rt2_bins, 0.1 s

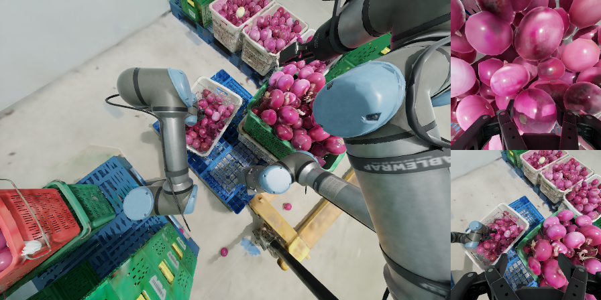R 371 -324 1056, 47 1 -88, 3 -100 0, 88. L 558 61 350, 0 -1 -100, -35 94 -1, 68. Camera 56 -33 1381, 19 -9 -98, -15 -99 7

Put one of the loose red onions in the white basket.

0 128 128 128 128 128 128 0 128 128 128 128 128 128 175
